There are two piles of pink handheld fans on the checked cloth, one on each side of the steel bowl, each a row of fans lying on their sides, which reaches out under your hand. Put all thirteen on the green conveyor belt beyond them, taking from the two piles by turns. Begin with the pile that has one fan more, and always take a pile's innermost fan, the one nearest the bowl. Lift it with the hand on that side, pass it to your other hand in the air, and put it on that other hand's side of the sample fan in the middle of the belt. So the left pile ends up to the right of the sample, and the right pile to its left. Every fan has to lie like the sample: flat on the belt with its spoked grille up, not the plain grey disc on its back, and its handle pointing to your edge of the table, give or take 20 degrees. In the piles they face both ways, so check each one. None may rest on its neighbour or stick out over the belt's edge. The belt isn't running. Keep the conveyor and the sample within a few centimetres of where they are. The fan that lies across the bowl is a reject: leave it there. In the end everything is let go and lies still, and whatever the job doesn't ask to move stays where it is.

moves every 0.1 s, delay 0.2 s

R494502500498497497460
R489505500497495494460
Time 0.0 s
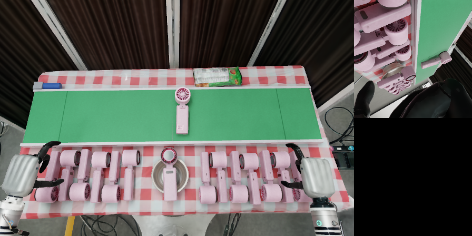C569 R586679281436566539508455589106e617611204 L412672281572560534499451587103e381606207

R475510500494488487464
R464515499491482480483
R454516498491476477492
R452517496491473476500
R451517495493471476500
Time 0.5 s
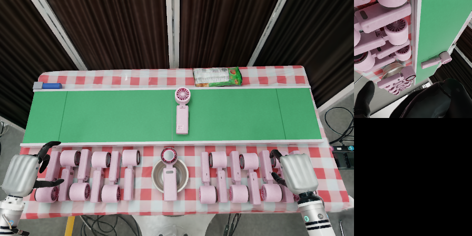C569 R575684281449583520480465591045e616607211 L412672281572560534499451587103e381606207

R451516495495470477500
R452516494497469478500
R452515494499468479500
R453514492501466481500
R452513491502465483500
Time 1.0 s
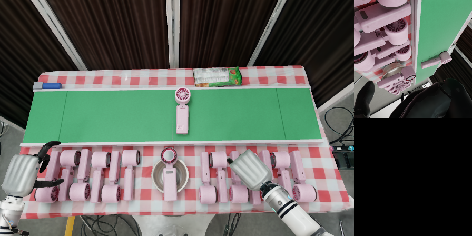C569 R549693279491599495422496563045e608599230 L412672281572560534499451587103e381606207

R458512493504466485500
R461510493505468488500
R474507495504477492500
R482504496502485495500
R493502499501493497500
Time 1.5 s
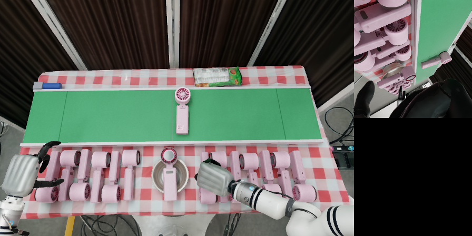C569 R529698275514599503402514514045e596596244 L412672281572560534499451587103e381606207

R497501499
hold
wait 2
R501509500
R501516501
R500524499
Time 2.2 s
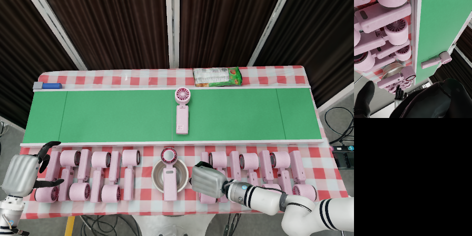C569 R527700275517598505402516509045e593597246 L412672281572560534499451587103e381606207

R499528499
R500523498
R500515500
R500505501501501501465 L508499503497501497467
R500499499500500501465 L516498505495502494467
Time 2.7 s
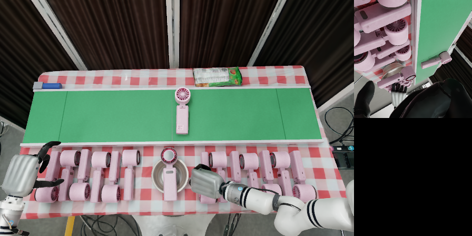C569 R527711275517598505402517509045e591606247 L412672281572560534499451587103e381605208

R499498499500500501485 L534494511489504488488
R499498500500500500485 L549492516484505482500
R499488500500500500485 L560488520480506478500
R499478501 L563488521478505477500
R498463504502500501490 L565486522477503478500
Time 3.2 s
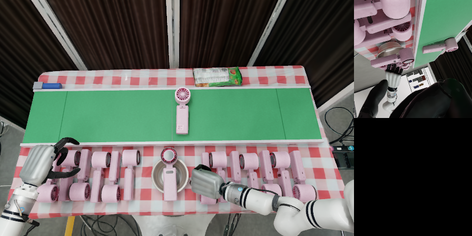C569 R527711274517598505402517509028e592605246 L428670286586548520495469595069e382599215

R497454505503499501490 L565486521476502478500
R492454514512495501490 L565485521475500479500
R488458522521492500490 L565486521474499480500
R482462528529490500490 L566484521474497480500
R479463534534489499490 L564484521474496481500
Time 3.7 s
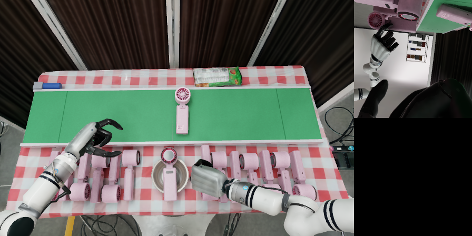C569 R526692278517597518401516505028e594594246 L461663297599513504494515599069e390587233

R479464534537490499490 L561484520475495482500
R480462534539491498490 L558485518476494485500
R481464530536493498490 L542490511482496490500
R482464527534495498490 L527493506489498494500
R488473518525497498490 L511499503495498497500
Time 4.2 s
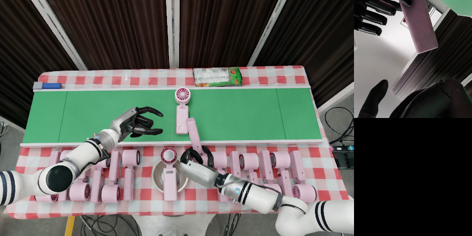C569 R516674295512564575402522497028e594600245 L490656307598486514496556583069e407578248

R493483511516499499490 L505500500
R497491506507500500490
R499495502
R500497501
R500497501
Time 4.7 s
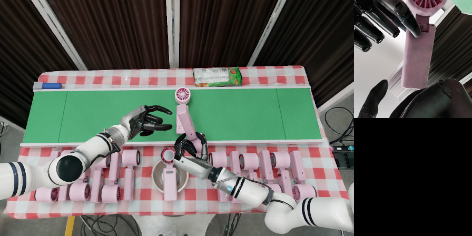C569 R512665302511537592403526501028e592607246 L495655309597483517497561579069e412576251

R499497501
R500497501
R500498500
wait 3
L507499502500501500500
L514498503
L523496504
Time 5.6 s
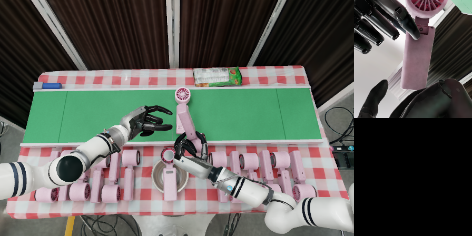C569 R512664302511537592403525501028e592607246 L496655309597483517497562579069e414576251

L527495504500501500500
L522495503
L515497502
R500498500 L506498502500500500460
R500497500 L502496501500501500460
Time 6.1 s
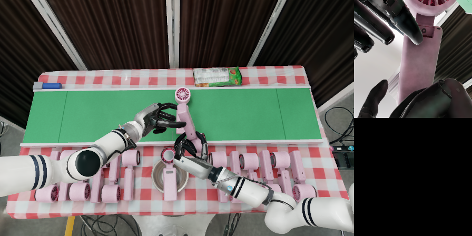C569 R512664302511537592403525501028e592607246 L506653310597483516498562579069e421575254

R500498501 L500497501500500500481
R500498502 L500498501501500500485
L500498501501500500485
L500499501500500500485
hold
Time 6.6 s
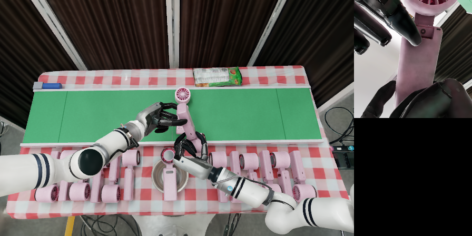C569 R511664302510537592403525501028e592606246 L506653310597483515498562579046e422574255

hold
hold
hold
R500500499500500500527
R500499497500500500527
R499495486500500500517 L499500500503503502490
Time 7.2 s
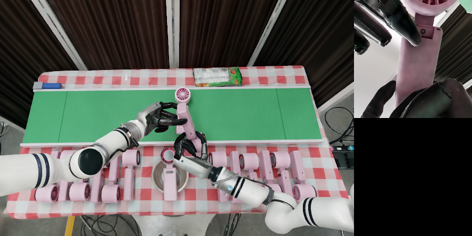C569 R511663302511537592403525501029e593606246 L506652311597483515498562578046e422574255

R499493475500500500505 L499500501507505504490
R499494474 L495502504514511509490
R500496479 L494504505520516513490
R501500488 L492507505524519517490
R501503495 L492510504526520519490
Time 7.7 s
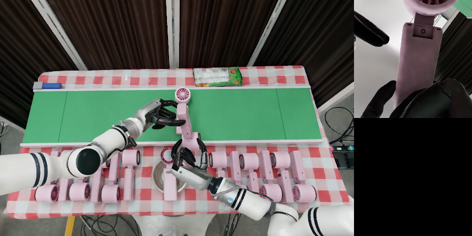C569 R510659294510535593403524501043e595606244 L505653311600492502503550586046e421575255

R502504499 L490512505526520521490
R501504499 L489514505526520521490
R501503498 L490514505526521521490
R501503498 L490515505526521521490
R501503499 L490516505526521521490
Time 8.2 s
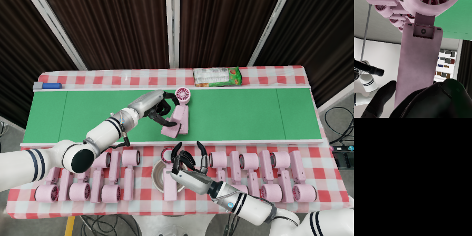C569 R510659292510535593403524501044e596606243 L500659313590534472526512596046e419579255

R501502500 L490517505526521521490
L490519505526521521490
L490519505526521521490
L491519504526521520490
L492519504526522519490
